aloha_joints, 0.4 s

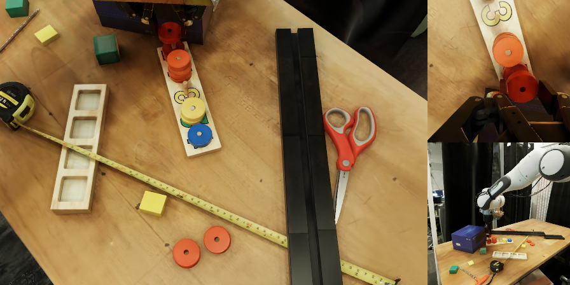R joints 0 39 1 -86 1 125 -34, 714 2 80, 0 0 -100, -56 83 0, 36. Camera 406 -336 568, 35 29 -89, 61 -79 -2
[-0.008, 0.674, 0.009, -1.497, 0.014, 2.177, -0.601, 0.45]

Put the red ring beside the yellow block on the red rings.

[-0.010, 0.682, 0.010, -1.486, 0.014, 2.174, -0.604, 0.00]
